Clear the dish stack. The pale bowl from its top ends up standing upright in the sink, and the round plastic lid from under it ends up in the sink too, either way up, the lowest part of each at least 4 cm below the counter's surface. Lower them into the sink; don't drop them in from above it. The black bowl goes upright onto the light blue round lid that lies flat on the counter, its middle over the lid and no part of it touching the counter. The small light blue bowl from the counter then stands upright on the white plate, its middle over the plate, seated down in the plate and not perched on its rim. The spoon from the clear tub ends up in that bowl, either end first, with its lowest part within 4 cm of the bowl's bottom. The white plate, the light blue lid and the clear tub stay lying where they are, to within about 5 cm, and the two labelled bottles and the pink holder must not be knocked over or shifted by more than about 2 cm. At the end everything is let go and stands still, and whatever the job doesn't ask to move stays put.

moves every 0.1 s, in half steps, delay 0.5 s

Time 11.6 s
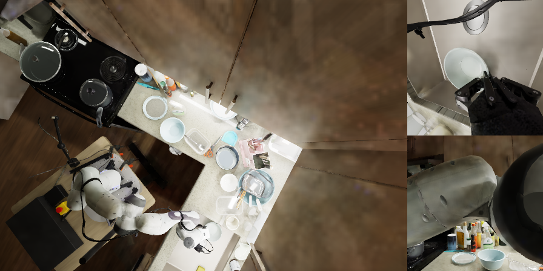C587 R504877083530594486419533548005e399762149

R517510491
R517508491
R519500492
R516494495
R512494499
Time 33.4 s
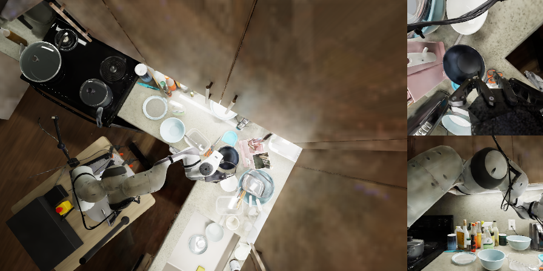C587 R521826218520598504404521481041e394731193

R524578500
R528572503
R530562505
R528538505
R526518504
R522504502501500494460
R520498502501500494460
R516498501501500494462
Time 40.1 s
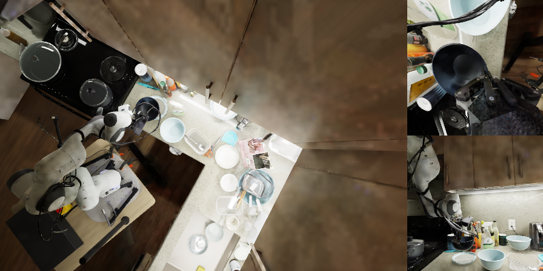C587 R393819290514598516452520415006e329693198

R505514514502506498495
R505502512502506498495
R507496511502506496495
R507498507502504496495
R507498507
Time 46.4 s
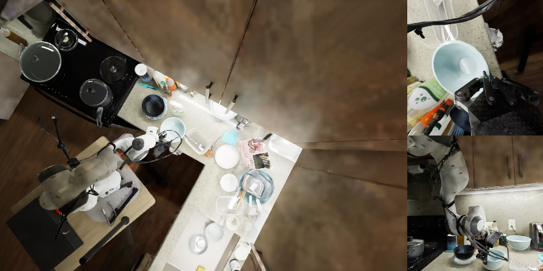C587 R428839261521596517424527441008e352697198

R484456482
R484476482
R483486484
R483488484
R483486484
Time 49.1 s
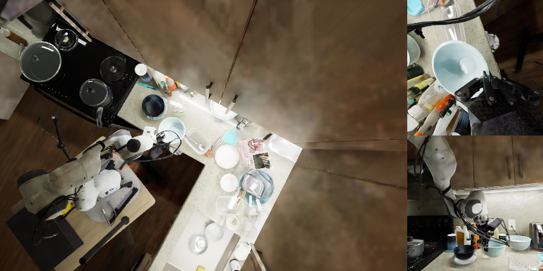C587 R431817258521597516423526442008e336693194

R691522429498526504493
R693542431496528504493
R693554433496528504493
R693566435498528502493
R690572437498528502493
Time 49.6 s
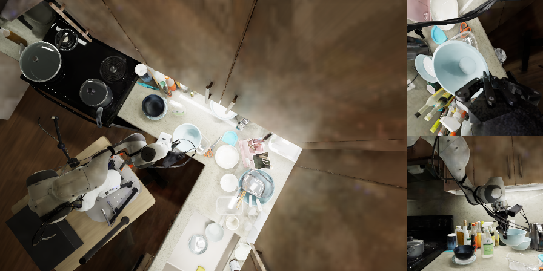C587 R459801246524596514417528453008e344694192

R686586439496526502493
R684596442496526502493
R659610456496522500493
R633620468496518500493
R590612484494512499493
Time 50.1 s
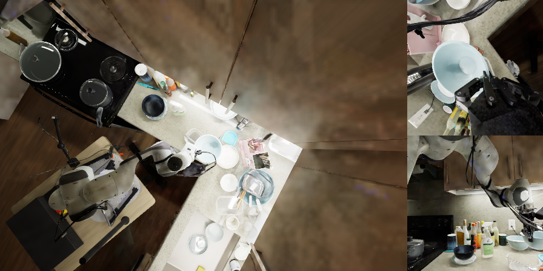C587 R491807231526596511410528466008e368704191

R559598495494508499493
R536576501492506499493
R526560502492504497493
R520536504492504495493
R518522502492504495493
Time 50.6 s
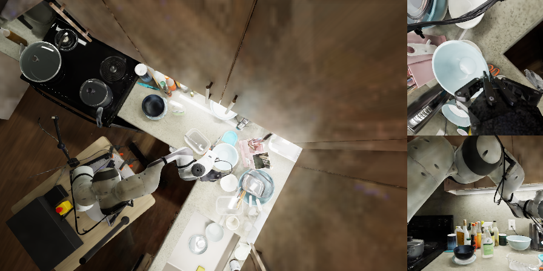C587 R515822221526596509406527478008e388722190

R516510501493504493493
R516506499493504493493
R514508499493502493493
R512510499493502493493
R510510501494502495493
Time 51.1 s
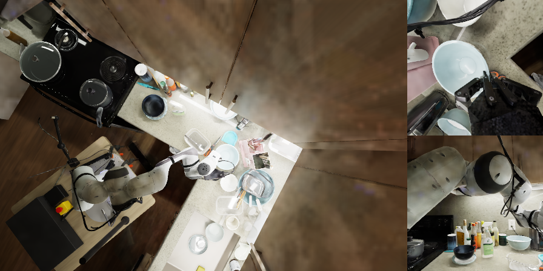C587 R521836221524597508405525480008e396734191

R508508503
R506504501
R504500498
R500500496
hold
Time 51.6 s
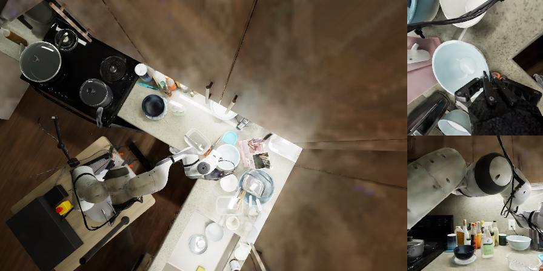C587 R522837221525596507406526480008e396734191

hold
hold
hold
R498500500500500500533
R498500500500500500533
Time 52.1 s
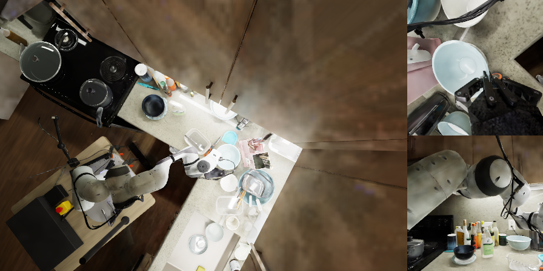C587 R523838221527596505406527480008e396736193

R490476499500500500532
R482454496500500502523
R472436501500496504512
R457428506499492508500
R421444533498474520494
R388464560497456530500
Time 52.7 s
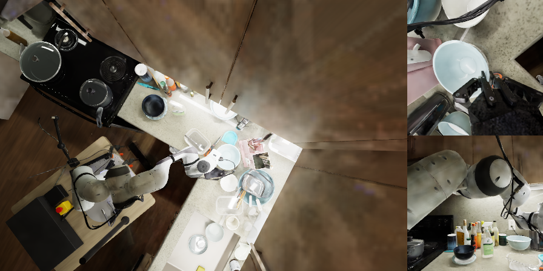C587 R523837221527596505406528480022e396735193

R370488581496438540493
R364502588496428546500
R366512588496422548495
R374516587498418548500
R388520586498424544500
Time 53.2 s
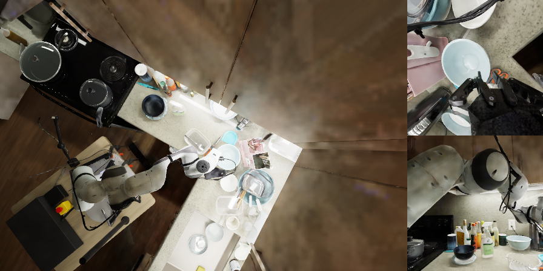C587 R523829222528596505407528478038e394732192

R398528587498428540500
R421528573499446530500
R441524557500462522500
R465512533501476514500
R479502512501484510500
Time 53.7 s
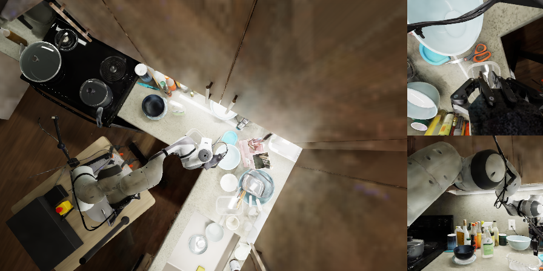C587 R498828240497600507422502437030e393730195

R488496503503490508500
R488494501503492508500
R488494501501492508500
R486496501501492508500
R490498503503494506500
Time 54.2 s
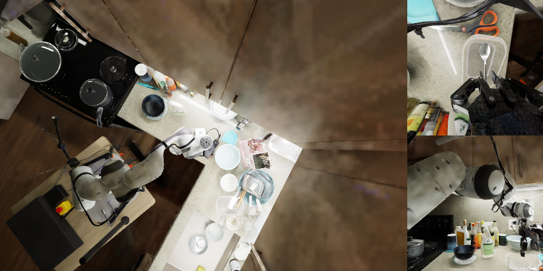C587 R487833251482598502441491420030e394735200

R493498505
R496500504
R498500504
R498500502
hold
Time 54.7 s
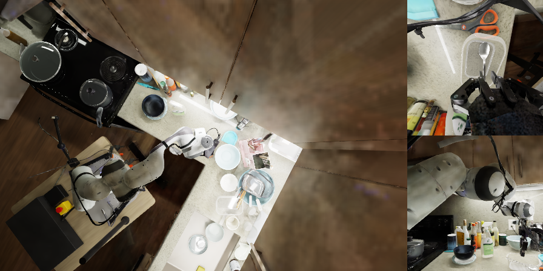C587 R486833251480598501444490418030e395736200

hold
hold
hold
hold
hold
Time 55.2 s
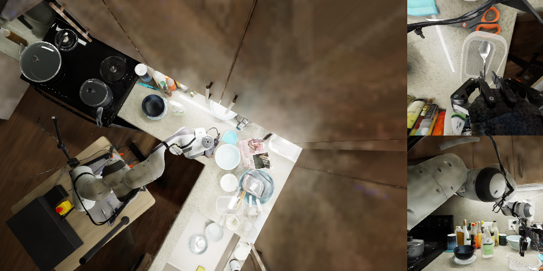C587 R485833251478598502446490417030e395736200

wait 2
R505520492494500503500
R509540487487500507500
R509558487487500507500
R511570489486500505500
R509568493488500501500
R507560493488500499500
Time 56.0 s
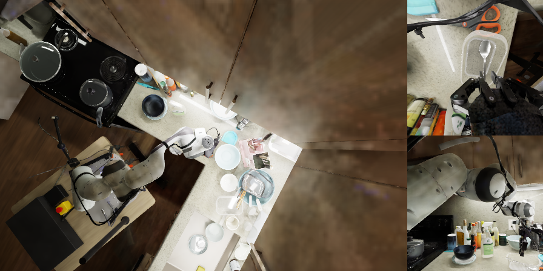C587 R485833252478597503445490417030e396737200

R505546492490500495500
R507540493491500493500
R511526493491500491500
R512518495491500491500
R512514495491500491471
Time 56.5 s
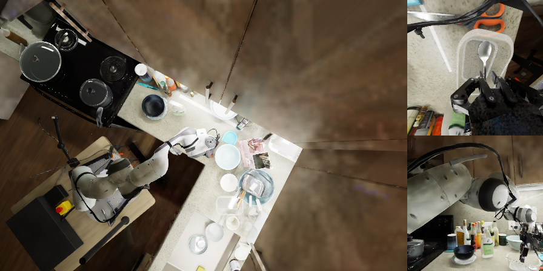C587 R484842250472596501446484417030e398744201

R512512495491500491471
R515512493491500491473
R515512493491500491483
R510510495493500491491
R508510497495500493492
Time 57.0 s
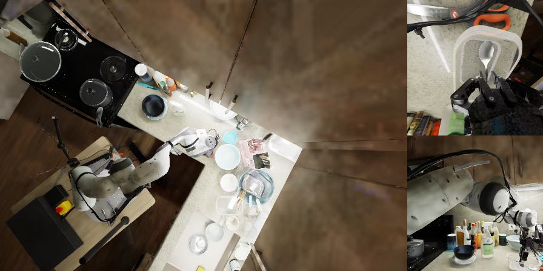C587 R482847250470595500446483417028e399746202

R499482494496502496492
R491456491
R487418489
R483382486
R479380488
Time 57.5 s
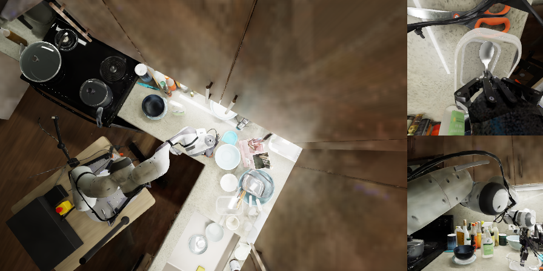C587 R484847250472596497446482417009e399746203

R471390487
R467426487501500508492
R467456489501500510492
R467476491503500510492
R469482491503500510492
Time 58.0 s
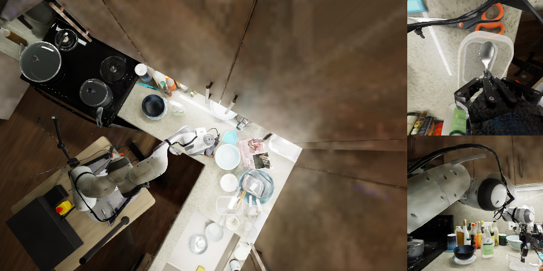C587 R486840250477597496445484418009e397743203

R470482493503500510492
R474478494503500510492
R476478496503500508492
R482480500503500506492
R488488503
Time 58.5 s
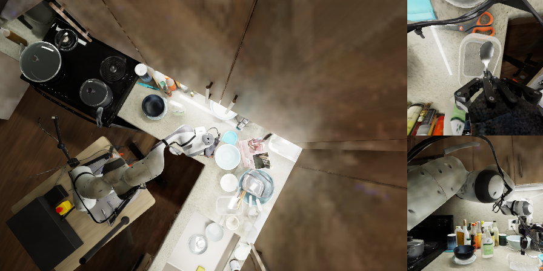C587 R486831249478597495445484418009e395737202

R494496503
R498502504
R500506502
R502506500
R504504500
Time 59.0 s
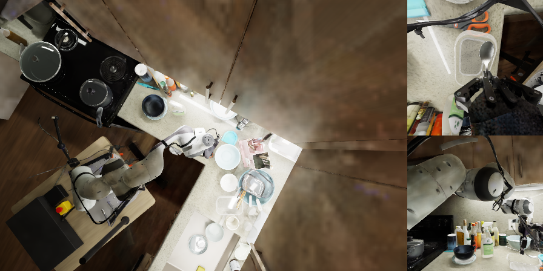C587 R483829248475597495445482419009e395736202

R506502501
R506502503
R506502503
R506502503
R506502503
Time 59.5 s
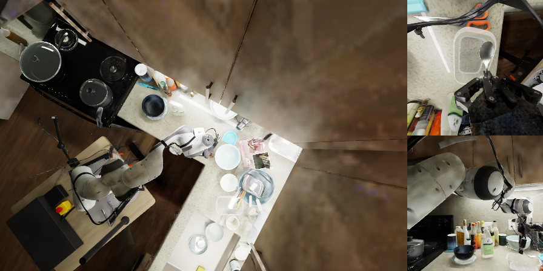C587 R481828248473596496445481418009e394735201

R506502503
R526488496504508496492
R547472490507516495492
R584450483515538491492
R613434476519558488492
R625432473523574488492
R629438475525582486492
R626452483525584486492
R627464489526586484492
R627480491526586484492
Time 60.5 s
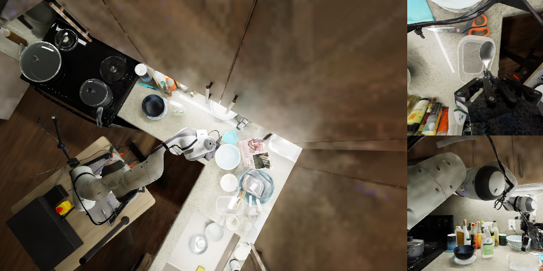C587 R486824248476597501441486421009e395735200

R625490491526588484492
R622508483526588484492
R621522477526588484492
R611548470525588486492
R604570465525588486492
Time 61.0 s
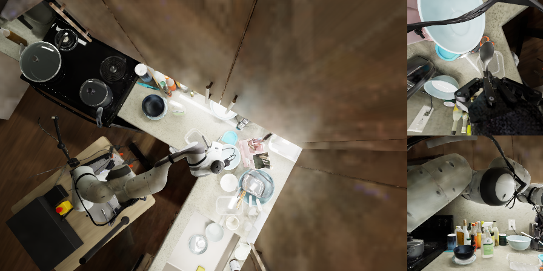C587 R510811241493596528408505461009e399740193

R585596468523580488492
R571612472523574490492
R549606488515554493492
R532592503509536495492
R523574514502520496492
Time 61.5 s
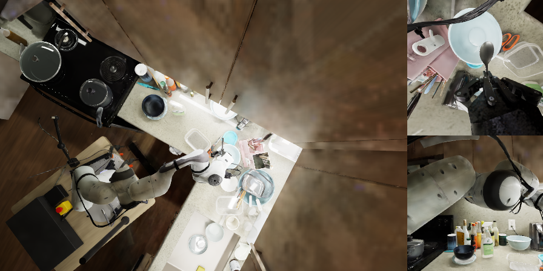C587 R533812237523588541403518516009e401744189

R522560520500512496492
R524548520498506498492
R527542516498506496492
R523528512
R517518510
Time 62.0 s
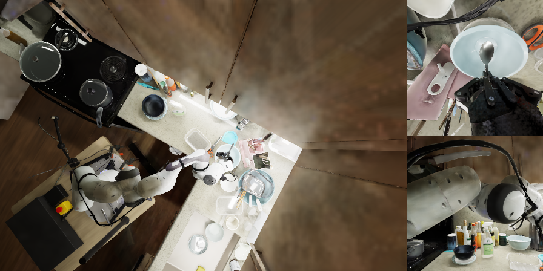C587 R544829232542582539416518551009e403752189

R515508509
R513502507
R509504507
R507506507
R505506507
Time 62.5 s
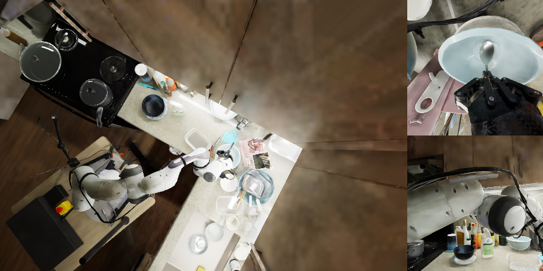C587 R546839234543581539418518554009e405760191

R504504504
R504502500
R502502496
R503502494
R500502496
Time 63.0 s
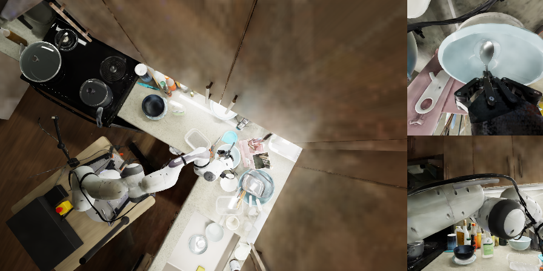C587 R547839235544581538419519555009e405762192

R498502496
hold
hold
hold
hold
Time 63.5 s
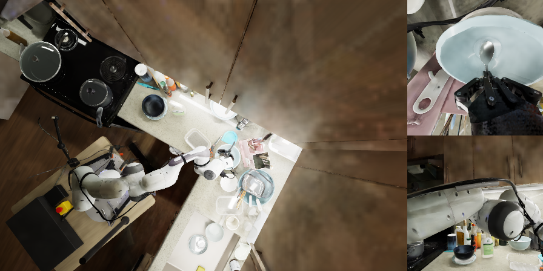C587 R548839236545581537419519555009e405763193

hold
R498502500500500502520
R496502500500498502520
R487482491500498502520
R476460482502498502511
R464440475502498502509
R452424474502498502507
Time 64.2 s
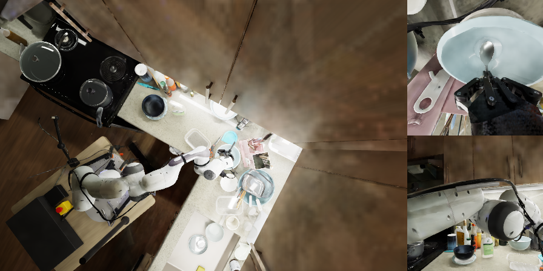C587 R548839236545581537419520555009e405764193

R442420481500496502522
R433424486500494502516
R426432491500494504531
R422438491502494504521
R421442491502494502534
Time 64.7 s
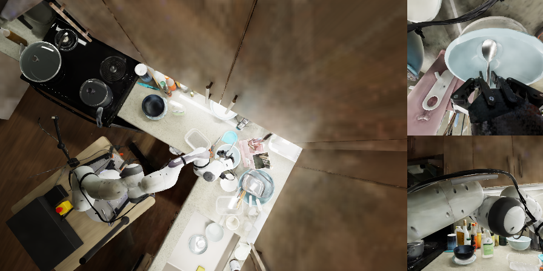C587 R548837232546581536420520557033e404759191

R421442489502494502529
R407434486502494502522
R395424482502496502514
R399428485502496502505
R405436487
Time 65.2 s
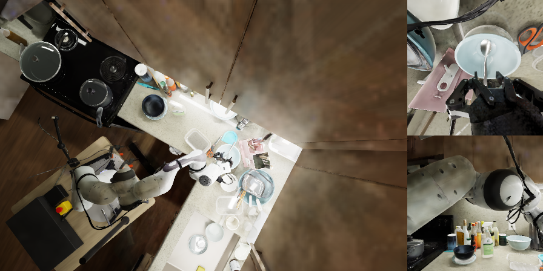C587 R541825228546581536420520557062e400742187

R426456493
R446474497
R464486501
R476492504
R482490504
